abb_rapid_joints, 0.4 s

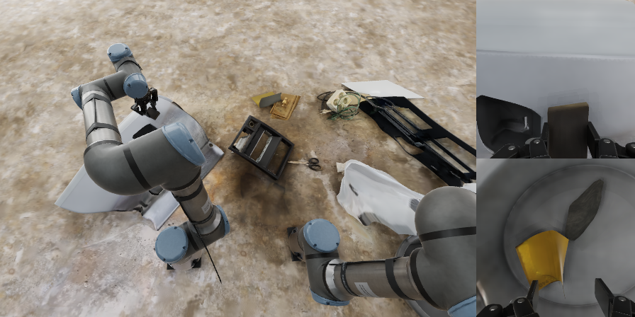R joints -181 -108 -102 -77 91 4, -136 -752 107, 3 28 -96, -100 10 0, 65. L joints -64 -103 -90 -77 90 -29, 580 396 239, 1 0 -100, 82 -57 1, 43. Camera -118 36 1047, 47 -3 -88, -6 -100 0
T_ROB_R: MoveAbsJ [-181.1,-108.0,-101.6,-76.7,91.4,4.1], vmax, fine, tool0;
T_ROB_R: g_MoveTo 64.6;
T_ROB_L: MoveAbsJ [-64.1,-103.4,-89.9,-76.7,89.8,-29.4], vmax, fine, tool0;
T_ROB_L: g_MoveTo 42.9;

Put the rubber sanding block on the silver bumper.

T_ROB_R: g_MoveTo 64.3;
T_ROB_L: MoveAbsJ [-64.0,-104.0,-89.2,-76.8,89.8,-29.3], vmax, fine, tool0;
T_ROB_L: g_MoveTo 2.8;
